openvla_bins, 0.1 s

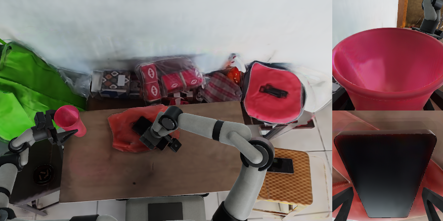R -54 98 1056, -23 21 95, -61 73 -31, 89. L -354 44 942, 90 -31 32, 42 83 -36, 76. Camera 1048, -1 -40 -92

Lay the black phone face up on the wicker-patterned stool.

127 128 129 129 128 128 255 128 128 128 128 128 128 169
